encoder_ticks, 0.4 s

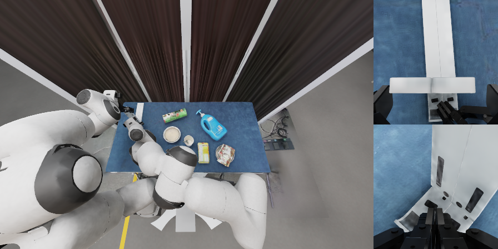R joints 75 60 -19 -89 17 182 -35, 446 433 28, 45 43 -78, 68 -73 0, 1. L joints 26 -1 -4 -143 -19 158 -6, 494 446 188, 31 -1 -95, 0 -100 1, 85. Camera 121 -1 898, 38 3 -93, 4 -100 -1
2906,2725,1835,1039,2247,4121,1648,1,2344,2038,2007,420,1830,3843,1978,85

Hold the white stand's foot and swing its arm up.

2908,2716,1832,1028,2246,4113,1647,0,2343,2029,2005,423,1838,3830,1967,85
